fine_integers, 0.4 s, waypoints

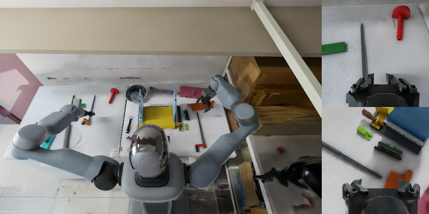R 553 -339 76, -5 21 -98, 84 54 7, 90. L 510 502 70, 48 -6 -87, -7 -100 2, 31. Camera -174 -43 1177, 56 1 -83, 1 -100 -1
55328,-33859,7601,-14245,-26242,-2397,8960,50974,50196,6975,30006,-1031,7780,3074

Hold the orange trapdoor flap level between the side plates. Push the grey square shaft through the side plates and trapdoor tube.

58084,-35798,7471,-16086,-25147,-2773,9107,50886,55002,6456,30036,997,7683,3152
